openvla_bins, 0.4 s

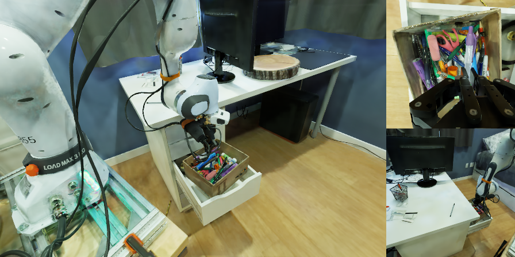R 67 103 849, 7 83 56, -50 -46 73, 11. Camera 432, -9 -82 -57

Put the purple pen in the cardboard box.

131 146 140 127 128 128 1
